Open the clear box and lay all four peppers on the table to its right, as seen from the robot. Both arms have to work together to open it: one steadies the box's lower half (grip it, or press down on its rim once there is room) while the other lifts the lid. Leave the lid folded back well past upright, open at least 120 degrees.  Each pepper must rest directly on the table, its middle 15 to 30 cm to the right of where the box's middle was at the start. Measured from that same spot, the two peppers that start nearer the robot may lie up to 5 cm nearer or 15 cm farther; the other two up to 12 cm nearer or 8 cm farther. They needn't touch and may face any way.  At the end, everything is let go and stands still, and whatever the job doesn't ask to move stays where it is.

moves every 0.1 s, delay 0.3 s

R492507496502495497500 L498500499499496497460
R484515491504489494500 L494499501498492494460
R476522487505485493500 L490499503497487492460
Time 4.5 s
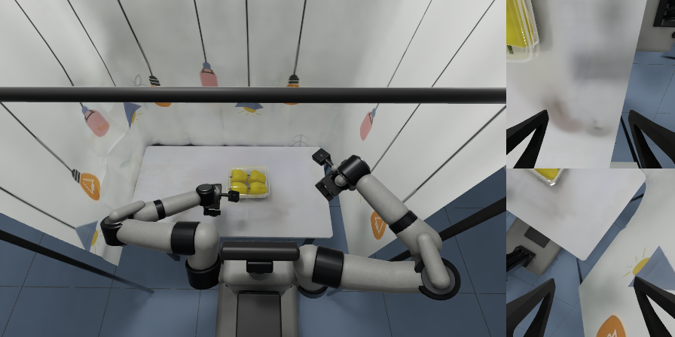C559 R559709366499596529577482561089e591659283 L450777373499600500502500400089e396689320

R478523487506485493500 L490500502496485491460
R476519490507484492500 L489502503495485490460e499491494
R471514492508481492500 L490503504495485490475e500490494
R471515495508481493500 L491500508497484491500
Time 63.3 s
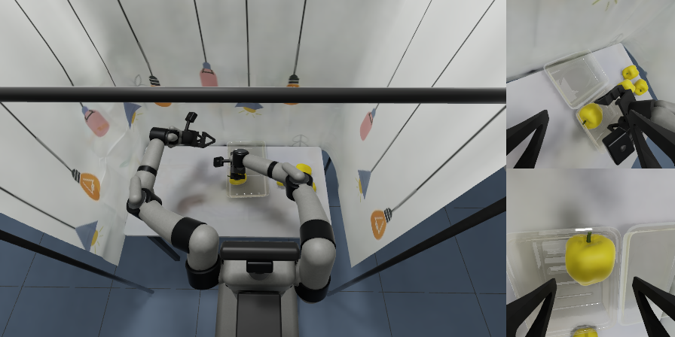C559 R472787423488599512498488599086e530700359 L443747441572560536569448449089e408696341

R498499499
R498499499
R498499499
hold
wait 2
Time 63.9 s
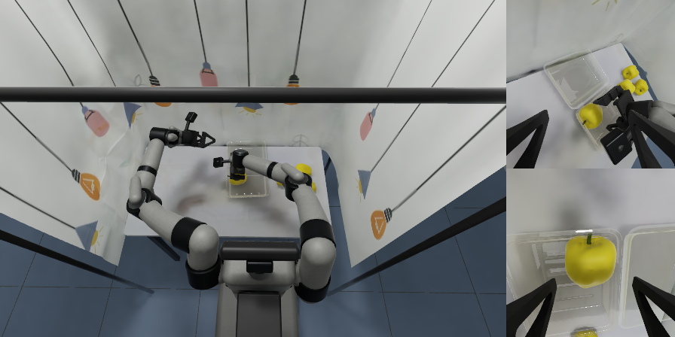C559 R471787423488599512498488599086e529700359 L443747441572560536569448449089e408696341

R498507499
R496514498499501499500
R497520498
R497522499
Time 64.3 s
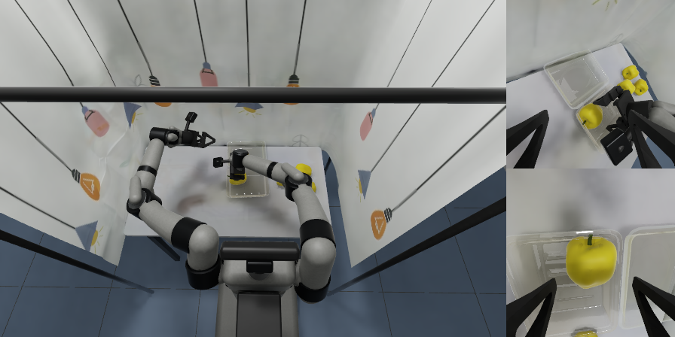C559 R471788423487599511498488599086e529701359 L443747441572560536569448449089e408696341

R499518501
R500514501
R499507501
R498504501
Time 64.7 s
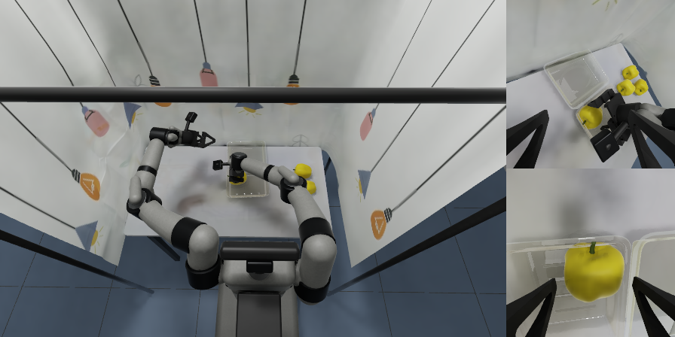C559 R470795423488599510499489599086e526705359 L443747441572560536569448449089e408696341

R499502501501500500460
R500501501501500500460
R500500501501500500460
R501500502501500500460
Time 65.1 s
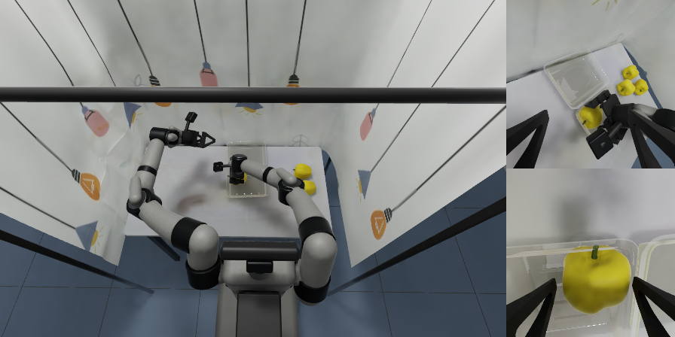C559 R470798423488599510499490599080e524707358 L443747441572560536569448449089e408696341

R504499501501500500460
R506497500501500500460
R509491499
R517486502
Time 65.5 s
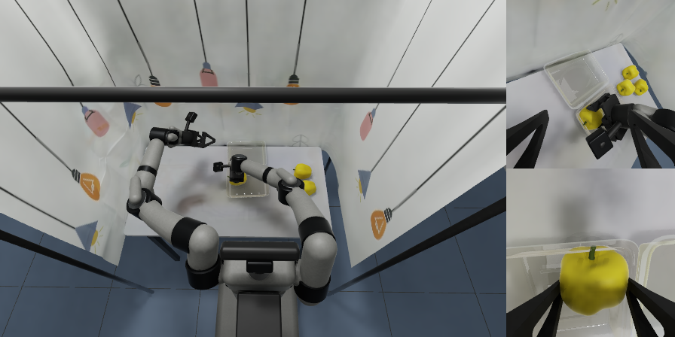C559 R470798422488599510499490599068e525707358 L443747441572560536569448449089e408696341

R519475503
R517468503
R517467502
R519469501
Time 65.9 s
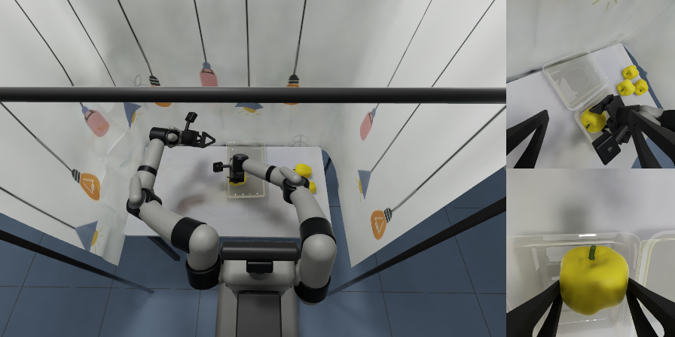C559 R470794420486599509497491600068e529704359 L443747441572560536569448449089e408696341

R516483502
R512495502
R507502499
R506503499
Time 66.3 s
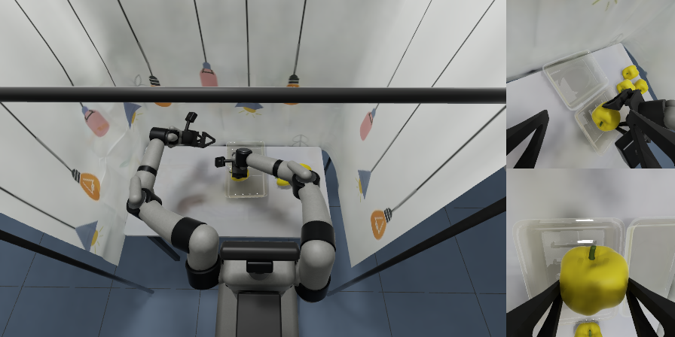C559 R474781421486598511497488599068e535697359 L443747441572560536569448449089e408696341

R506503499
R506503498
R504502498
R503501500
hold
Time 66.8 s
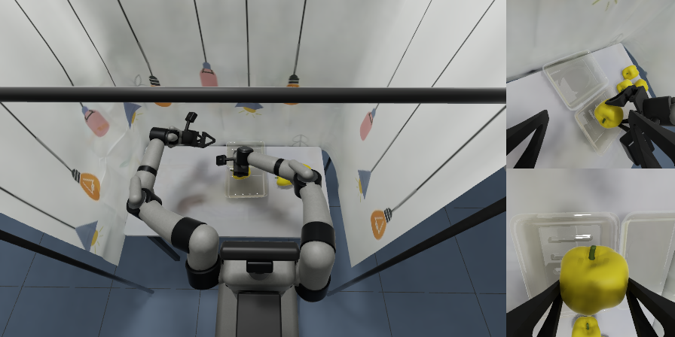C559 R476781421487598512498488599068e536695359 L443747441572560536569448449089e408696341

hold
hold
R510500495500495500490
R520500490500491500490
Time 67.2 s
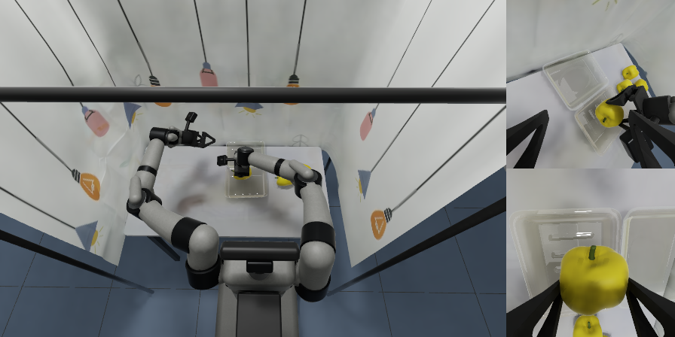C559 R476781421488599511498488599068e537695359 L443747441572560536569448449089e408696341

R531499488500488500490
R534496490501488500490
R535496489501487500490
R534497489501486500490
R534496489501486500490
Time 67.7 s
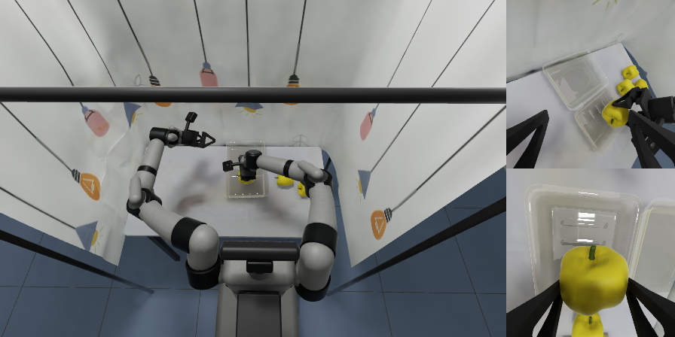C559 R484782416486599508485490598068e546692357 L443747441572560536569448449089e408696341

R534496489501487500490
R533496488501487500490
R533497488501487500490
R532497488501486500490
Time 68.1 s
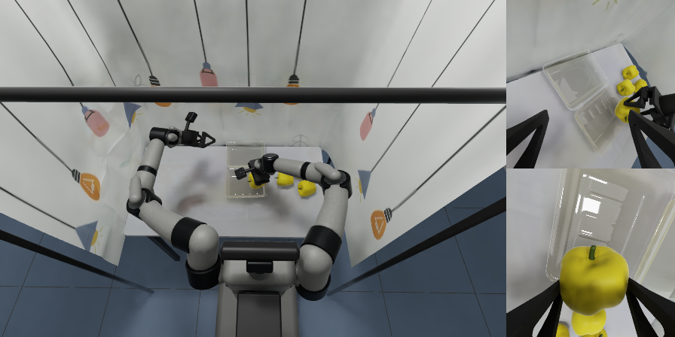C559 R497782410485599505467490594068e558687352 L443747441572560536569448449089e408696341

R532497488500486500490
R532496487500486500490
R533496487501486500490
R532498486501486500490
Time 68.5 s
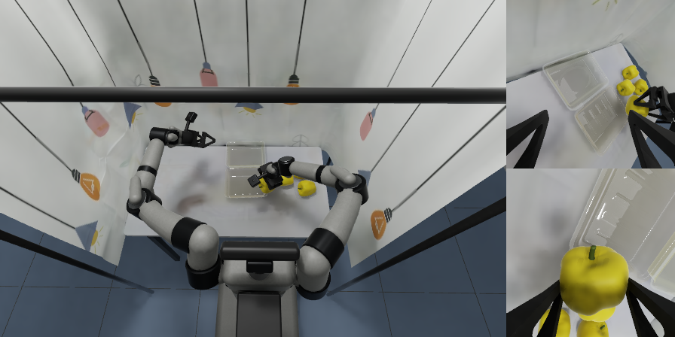C559 R509782404484599503449490586068e567682347 L443747441572560536569448449089e408696341

R532500487501486501490
R527509489501488501490
R522516493502491501490
R512512498501495501490
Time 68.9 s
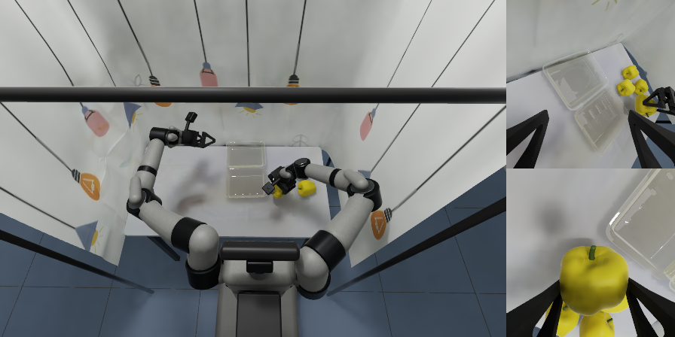C559 R522782397485599498433491574068e573679341 L443747441572560536569448449089e408696341

R505515497
R501516501
R500517501
R498515499
